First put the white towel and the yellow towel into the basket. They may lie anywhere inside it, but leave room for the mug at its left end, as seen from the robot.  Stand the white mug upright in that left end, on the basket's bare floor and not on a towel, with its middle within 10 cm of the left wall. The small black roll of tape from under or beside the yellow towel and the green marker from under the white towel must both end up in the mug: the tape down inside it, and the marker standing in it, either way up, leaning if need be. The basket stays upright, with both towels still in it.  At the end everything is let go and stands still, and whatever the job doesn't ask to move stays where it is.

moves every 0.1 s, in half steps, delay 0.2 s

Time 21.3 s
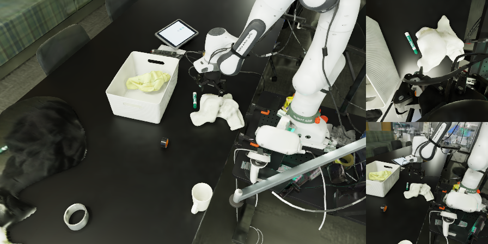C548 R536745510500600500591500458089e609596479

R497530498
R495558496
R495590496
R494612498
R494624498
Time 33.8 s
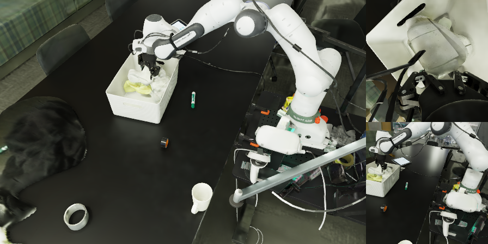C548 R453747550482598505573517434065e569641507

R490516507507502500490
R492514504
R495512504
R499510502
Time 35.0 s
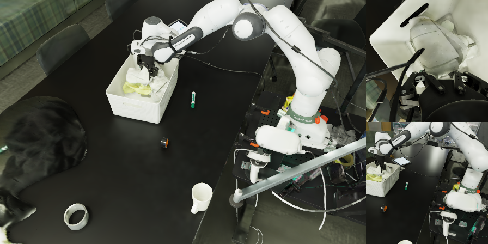C548 R451749551481598509572520434065e568643506

R506506499
R506506499
R506506499
R506506499
R506506499
R506506499498500499524
R506506499498500499524
R506506499498500499524
R504502498498500499517
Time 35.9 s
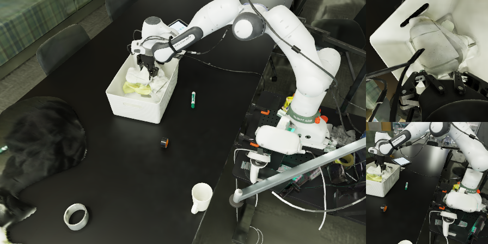C548 R451749551481598509572520434068e568643506

R500494500500500500507
R499488502
R499488502
R500488500
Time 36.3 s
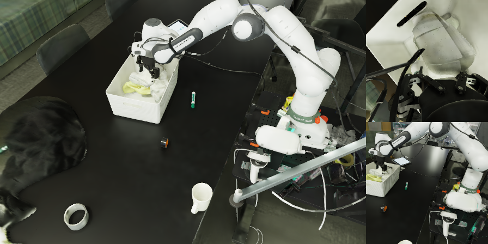C548 R452751551482598509572519434089e567644506

R500490500
R501492498
R503492500
R503494500
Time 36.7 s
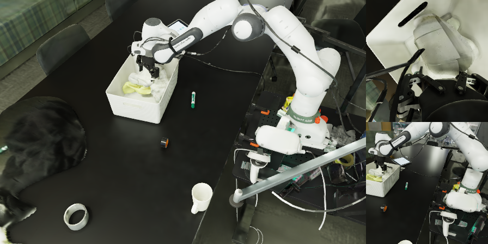C548 R451750551482598509572520434089e567644506

R504494498
R504498498
R505500496
R505502496
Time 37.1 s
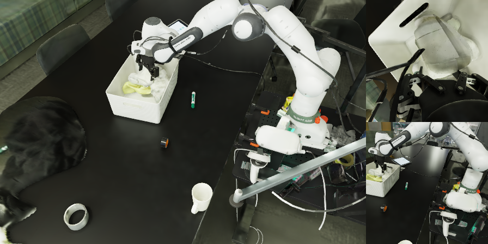C548 R451749551481598509572520434089e568643506

R505468496
R505436496
R506388495500496497500
R510356490496494495500
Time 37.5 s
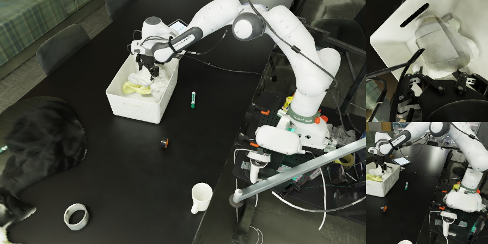C548 R451748552481598510572521434089e568642505

R520360445494484491500
R528378404493476490500
R539434361491474489500
R549482333492474487500
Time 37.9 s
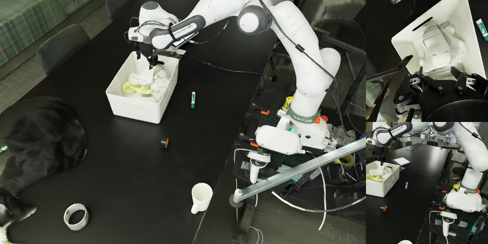C548 R451731552482598511573521435089e571635503

R559514320492474487500
R561526317492474487500
R557526322495476489500
R554522327496478492500
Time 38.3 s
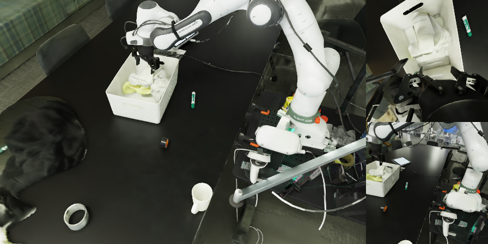C548 R455723526488599506583514446089e575623496

R550528332496480492500
R548536335496480495500
R543552341496480495500
R539566348496480495500
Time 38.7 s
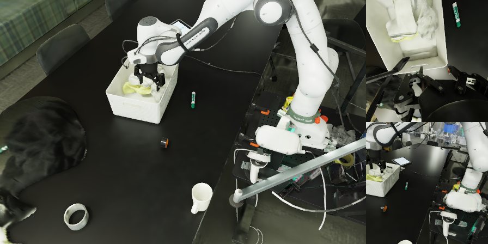C548 R463728499494600503590507456089e577617488

R533578363499480494500
R526586376498482496500
R515586395497484498500
R505584412497486498500
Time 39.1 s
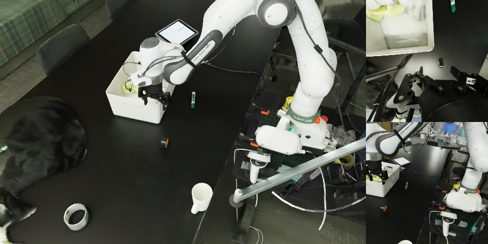C548 R470738476499600502594502466089e576616483

R494558446496492499500
R486534472
R480514490
R476504495
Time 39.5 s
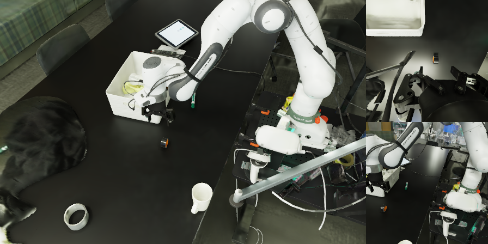C548 R475749463502600501596498473089e572619480

R475502497
R480504498
R485504497
R491506496
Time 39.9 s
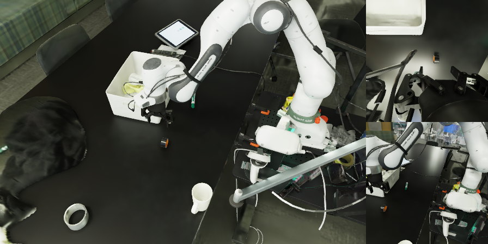C548 R473749463501600500596499473089e572620480

R495504496
R498502496
hold
hold
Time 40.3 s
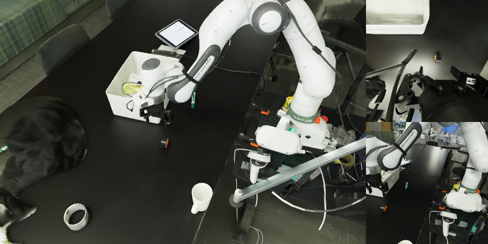C548 R472750463500600500596500473089e571621480

hold
hold
hold
hold
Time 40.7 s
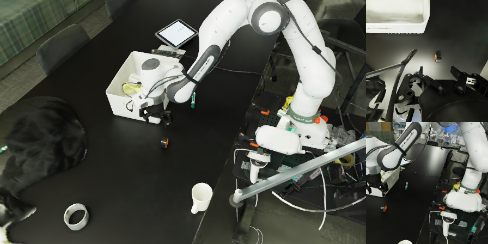C548 R471750462500600499596500473089e571621480

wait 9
R514522498500500500472
R524546495502500501472
R530570492502500501475
R531586491502500501485
R527592493500502503495
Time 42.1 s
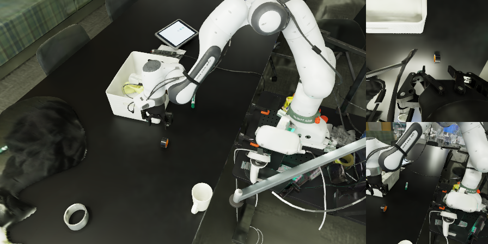C548 R474753462501600500596499473070e570622481

R519592494
R510578497
R501566498
R494552501
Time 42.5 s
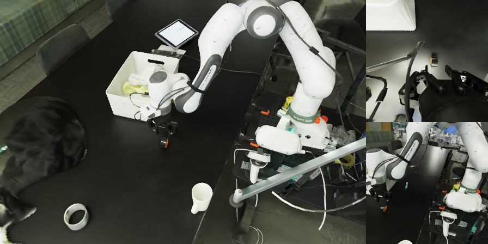C548 R478764460501600499596499473060e568625481

R490546503
R486532505
R485520504
R482512504
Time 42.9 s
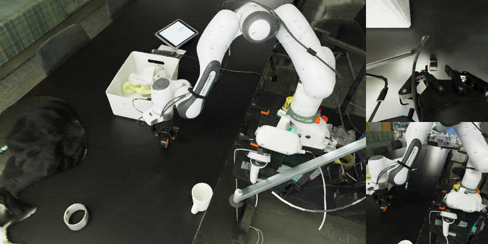C548 R481772460501600499596498473060e565629481

R482508504
R484508505
R484508505
R488508503
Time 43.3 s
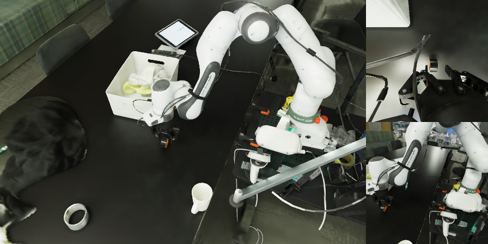C548 R481774460501600499596499473060e564630481

R492506501
R494504501
hold
hold
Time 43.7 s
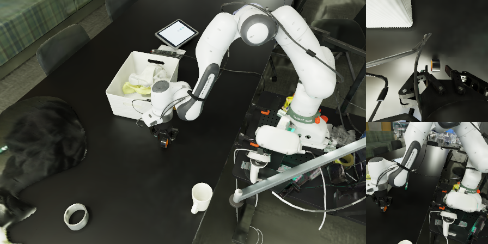C548 R479775460500600500596500473060e564631480

hold
hold
hold
R503500500498498499460
R503500500498498499460
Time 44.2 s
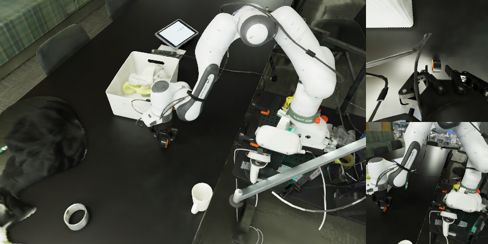C548 R478775460500600500596500473060e563631480

R503500500498498499460
R503500500498498499460
R503500500498498499464
R503500500498498499474
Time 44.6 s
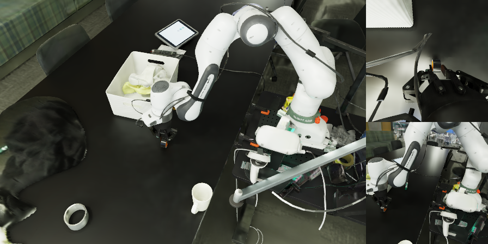C548 R478775460500600500596500473031e563631480

R503500500498500499475
R503500500498500499475
R503500500498500499475
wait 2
R502500497
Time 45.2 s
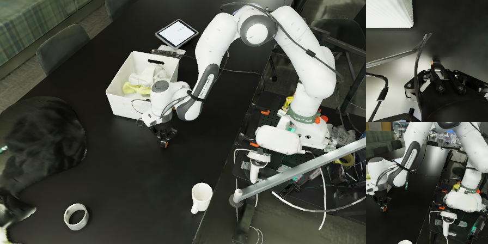C548 R478775461500600500596500473025e563631480

R502500497
R502500497
hold
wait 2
R504470498
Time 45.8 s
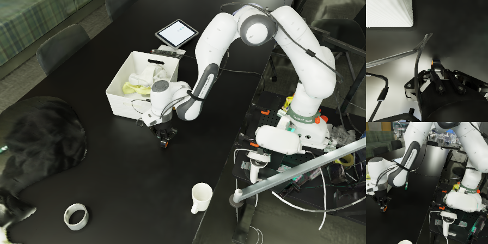C548 R478775460500600500596500473025e563631480

R504440495
R514400481503506500490
R525368466503514500490
R547354442504522501490
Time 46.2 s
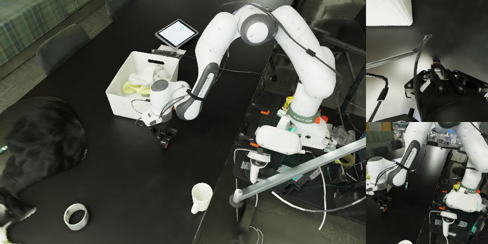C548 R478773459500600498596499472025e565630480

R564352425506530499490
R579364411507536500490
R586378402508538499490
R590400393507540500490
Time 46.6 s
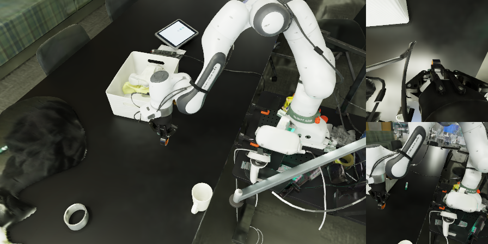C548 R481755448501600496593498464025e572619476

R592416386507542500490
R593438382509542501490
R591456381508542503490
R590474380508540503490
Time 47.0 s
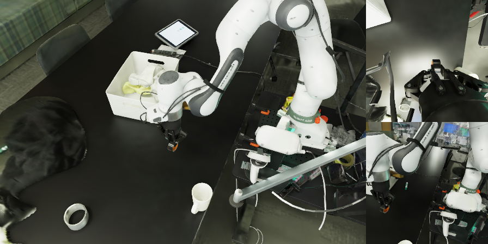C548 R492741429502600497586497448025e582609467

R586488377506540502490
R581496378505540504490
R575500379504540505490
R564500391504536505490
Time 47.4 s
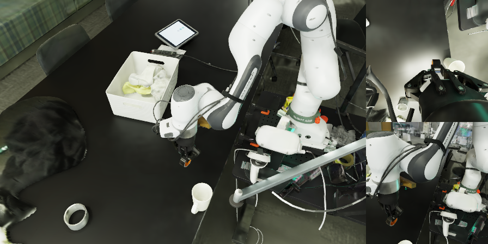C548 R506739407503600499575497434025e587605459

R553500403503532507490
R538500421503528507490
R528502434503524507490
R511502461501518508490
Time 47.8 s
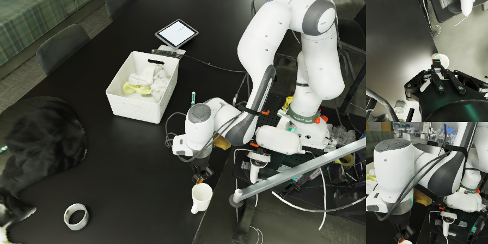C548 R517740389503600500564497424025e588605453

R497502480501512508490
R485500494501508508490
R480500500501506508490
R480498500501506508490
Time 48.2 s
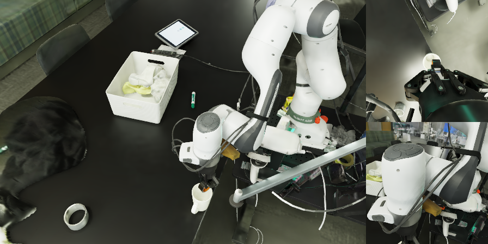C548 R522740382504600500560498420025e589605450

R480498500501506508490
R486498499501504506490
R491500499
R494500498
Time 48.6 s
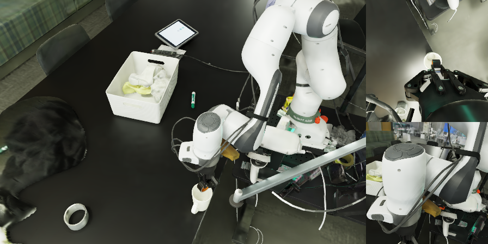C548 R521740383502600500558499419025e589605450

hold
hold
hold
hold
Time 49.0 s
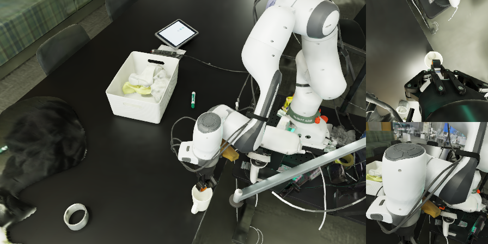C548 R520740382500600500557500418025e589606449

hold
R500524500
R497548500
R496572499
R497584498
R498586496
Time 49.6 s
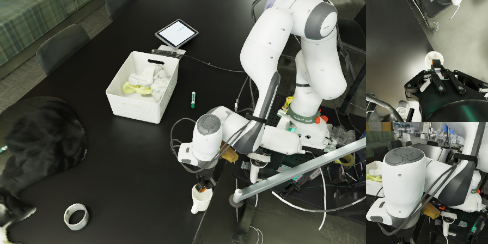C548 R519743383500600501558501418025e587607449

R499582494
R497566493
R496552495
R496540495
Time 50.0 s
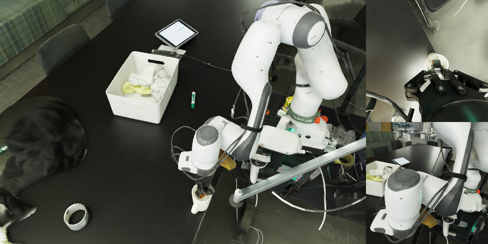C548 R520756383501600501558500418025e580613446

R497532498
R498530499
R502530501
R501520498
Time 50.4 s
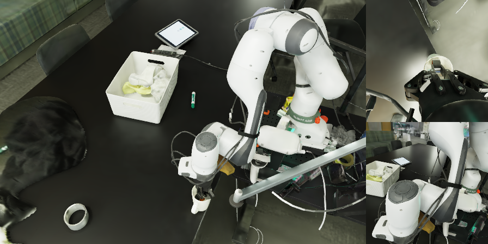C548 R520763383501600500558500418025e576617445

R501510498
hold
hold
hold
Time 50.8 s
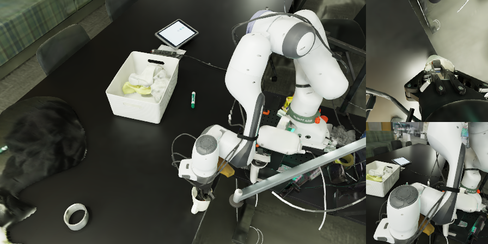C548 R520767383501600500558500418025e575619444

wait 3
R500498500500500500514
R502498501500500500509
R500498503500500500509
R502498501
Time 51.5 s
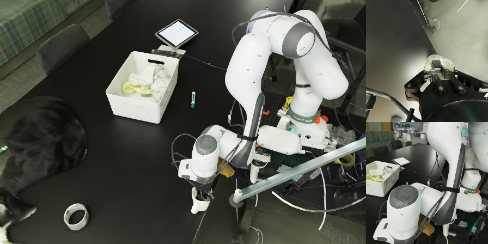C548 R520766383501600500558500418029e575619444

R500498503
R502498501
R502498501
R502498501
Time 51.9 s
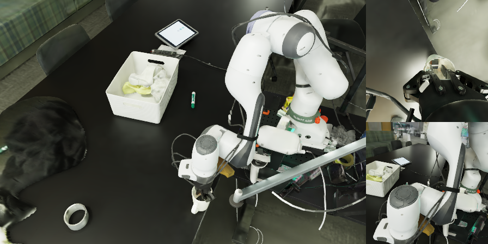C548 R520766383501600500558500418034e575619444

R502498501
R502498501
R502498501
R502498501
R502500501
R505466504
R508432506
R509384511499516494500
R515348521498530489500
R517360572500546483500
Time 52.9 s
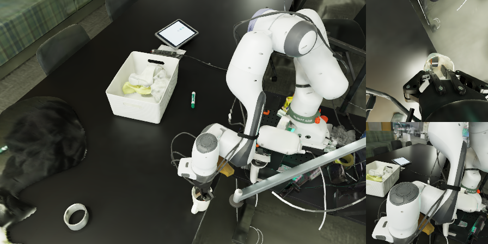C548 R519762382499600499556500417034e577616445

R518386622499556477500
R522438664499560477500
R525476684498560476500
R528498686498556476500
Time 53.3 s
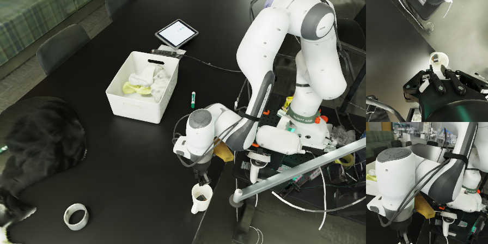C548 R517744388504600498538497408034e587607450

R529504682496554478500
R527502678495552479500
R525500674494552478500
R523498670494552478500
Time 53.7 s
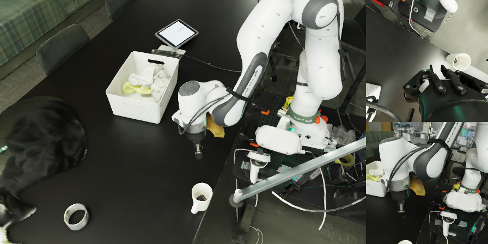C548 R518742417513599495505494400034e593602459

R520496667492552480500
R518498666492554480500
R517498663492554480500
R514498661490552480500
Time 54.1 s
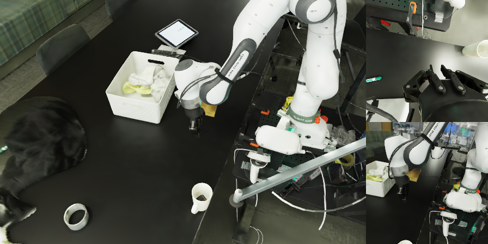C548 R519743449520597488471494404034e595600467

R508498659486552482500
R499500658480552483500
R495506657477550484500
R491512659475548484500
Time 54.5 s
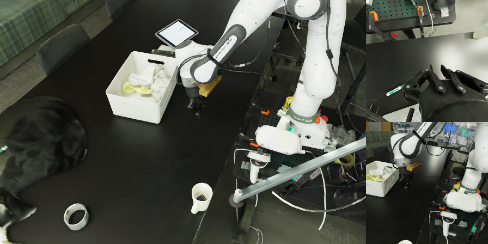C548 R522743477522595480444496417034e595601475

R487516661473548486500
R484518661472548487500
R481518662474548488500
R480518664473546490500
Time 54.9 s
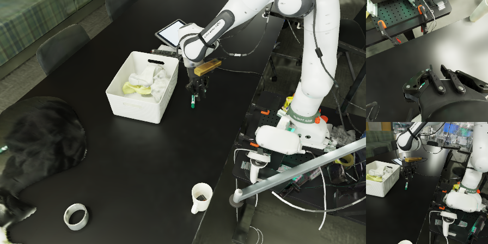C548 R524742500521593469425495434034e593603483

R477520664473546490500
R476530666473546490500
R474542666474548488500
R474570649472554487500
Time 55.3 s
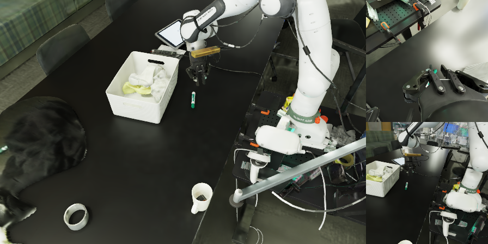C548 R525743530514588454409494460034e588613498

R471594632472558487500
R471612590471556489500
R473620557473550490500
R475590524479532492500
